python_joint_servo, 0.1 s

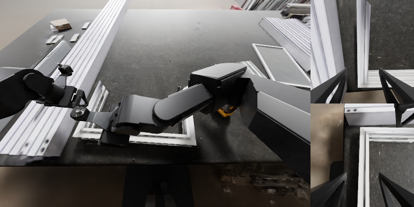R joints -61 1 96 -123 -56 -34 67, 304 168 153, 2 58 -81, 100 -6 -2, 68. L joints 56 -77 -76 132 81 50 -64, 415 331 142, 21 -1 -98, -10 -100 -1, 68. Torso joints 16. Base. Camera 218 23 481, 50 0 -87, -1 -100 0
right.servo_j([-1.059, 0.019, 1.669, -2.149, -0.974, -0.588, 1.168])
right.gripper.move(0.068)
left.servo_j([0.976, -1.340, -1.322, 2.312, 1.422, 0.872, -1.125])
left.gripper.move(0.068)
torso.move(0.016)
base.move(0.000, 0.000, 0.000)

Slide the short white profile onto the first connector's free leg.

right.servo_j([-1.064, 0.020, 1.663, -2.158, -0.975, -0.591, 1.170])
right.gripper.move(0.070)
left.servo_j([0.984, -1.345, -1.317, 2.319, 1.423, 0.875, -1.129])
left.gripper.move(0.070)
